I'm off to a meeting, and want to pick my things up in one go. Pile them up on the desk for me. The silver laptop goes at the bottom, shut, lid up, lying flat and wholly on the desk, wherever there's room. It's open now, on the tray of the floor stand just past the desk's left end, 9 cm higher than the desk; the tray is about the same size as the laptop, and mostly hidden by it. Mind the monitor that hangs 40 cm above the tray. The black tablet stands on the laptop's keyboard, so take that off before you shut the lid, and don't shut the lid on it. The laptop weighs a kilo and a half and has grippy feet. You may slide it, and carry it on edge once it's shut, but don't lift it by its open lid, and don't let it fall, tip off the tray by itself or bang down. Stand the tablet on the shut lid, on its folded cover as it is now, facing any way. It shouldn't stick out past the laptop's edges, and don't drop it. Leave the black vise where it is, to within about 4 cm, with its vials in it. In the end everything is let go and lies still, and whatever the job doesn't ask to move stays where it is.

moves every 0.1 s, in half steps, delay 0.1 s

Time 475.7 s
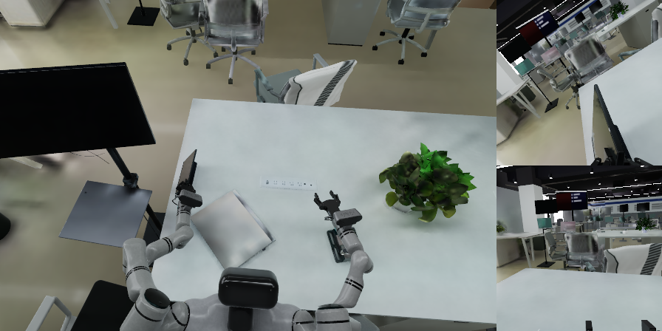C556 R586772400479525594598503521065e577763277 L435796426492530595584554490007e412740319

L518478456503516503493
L524484451504520505493e459498464
L532492445503522503493e461500460
L514492467503512503493
L514492467503512503493
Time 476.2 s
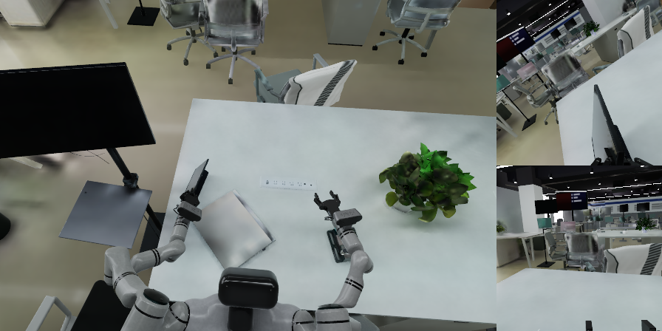C556 R586772400479525594598503521065e577763277 L444793413509530595581554476007e401737311

L528488456504520502493
L538492445503524503493
L516492469503514503493
L518492469504514502493
L528490456505520503493
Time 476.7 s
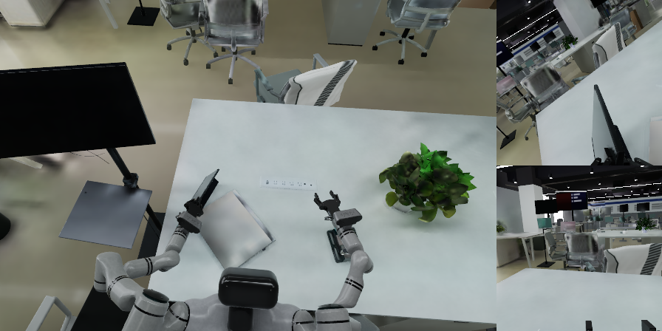C556 R586772400479525594598503521065e577763277 L452793402523530593576554463007e396736306

L541494443503524503493
L520490468503514503493e484502469
L520490468504514502493e485504466
L528490456504518499493
L542494441501524502493
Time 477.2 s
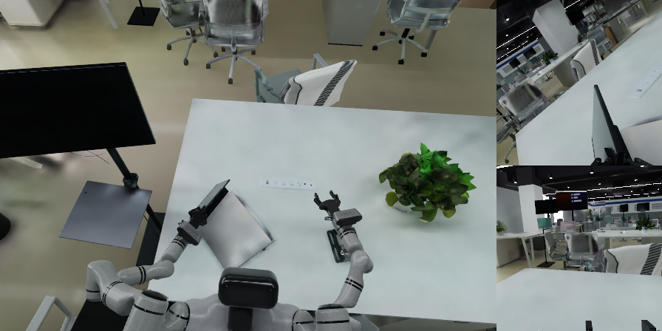C556 R586772400479525594598503521065e577763277 L460793390539529587568554451007e392735299

L521490469503514503493
L521490469504514502493e491500476
L533490455504520499493e490502472
L539494444503522500493
L523492468504514502493
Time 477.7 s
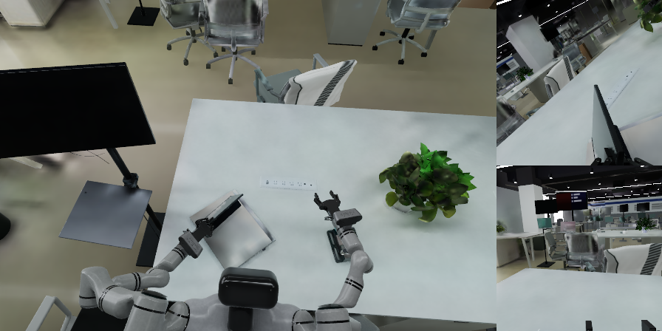C556 R586772400479525594598503521065e577763277 L470793377554530579559554439007e390734295

L518500477504512502493
L519506476504512502493
L524504475506512501493e503512485
L520498483506510498493e503514482
L509498490
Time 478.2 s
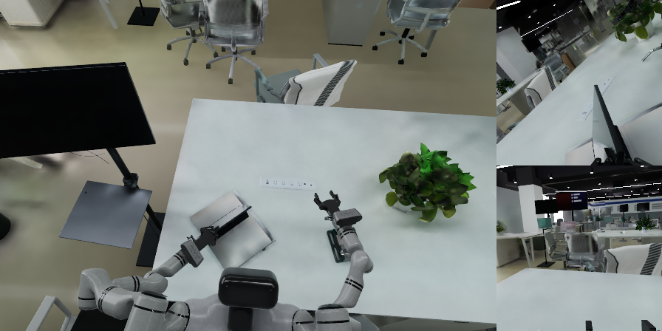C556 R586772400479525594598503521065e577763277 L475796369563530572551554433007e390735294

L503502500
L501504504
L504504505
L507500505e505516488
L505500503e506516485
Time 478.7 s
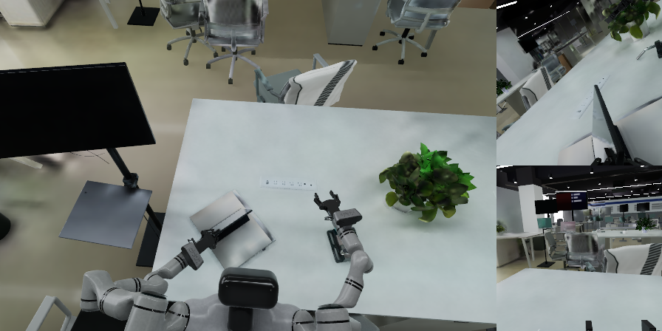C556 R586772400479525594598503521065e577763277 L476800368564530571550554432007e391737293

L501504502
L500504503
hold
hold
hold
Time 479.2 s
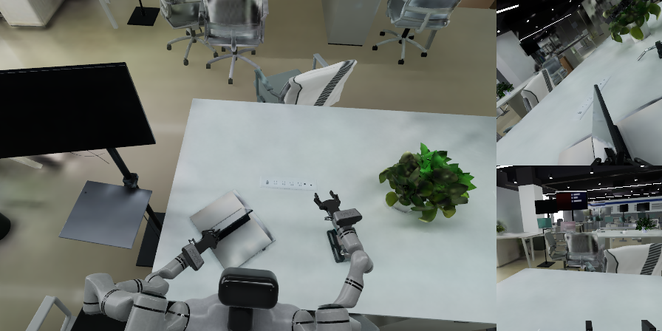C556 R586772400479525594598503521065e577763277 L476801368564528571550555433007e392739291

hold
L501500502500500500527
L501500502500500500527
L500498500500500500520
hold
hold
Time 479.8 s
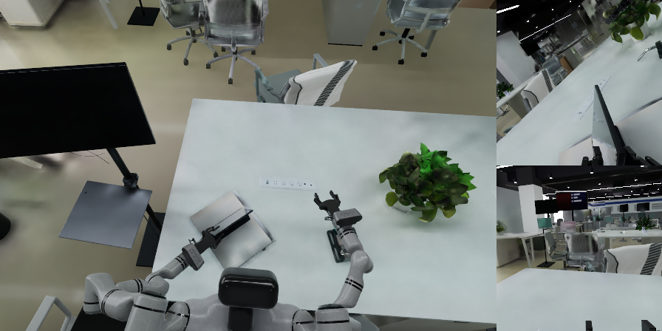C556 R586772400479525594598503521065e577763277 L476801369564528571550555433032e392739291

hold
hold
L476494484500500500511
L453486466500500500511
L460492471500500503507
L463478474500500503512e475472464
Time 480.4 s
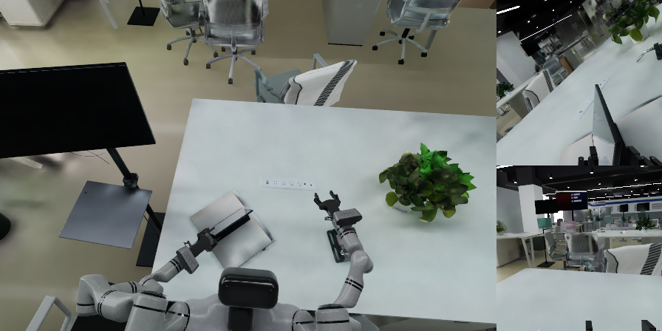C556 R586772400479525594598503521065e577763277 L471799365564528571550555433042e388735289

L458462468500500500511e470458457
L452452467501500502516
L457440471501500502511
L476464484500500503506
L489492496
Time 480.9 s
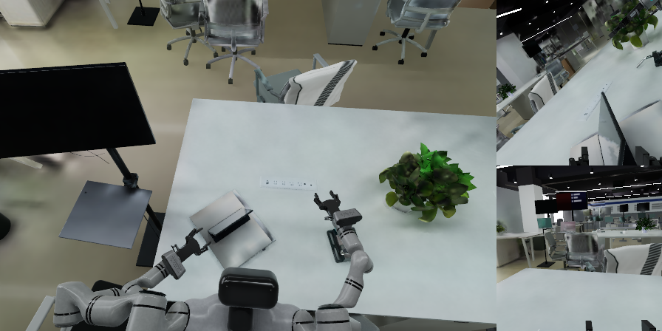C556 R586772400479525594598503521065e577763277 L462787358564528571550555433062e382723282

hold
hold
hold
hold
hold
